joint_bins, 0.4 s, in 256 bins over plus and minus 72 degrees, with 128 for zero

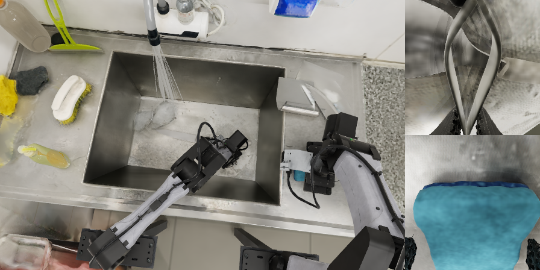R joints -12 96 55 -48 9 -98, 263 -303 412, -3 -16 -99, 100 -7 -2, 89. L joints -40 190 120 -7 8 -83, 348 -106 16, 7 -26 -96, 66 -71 24, 14. Camera 142 0 1153, 25 3 -97, 11 -99 0

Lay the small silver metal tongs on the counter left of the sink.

116 129 151 111 121 144 206 130 88 84 131 126 122 0
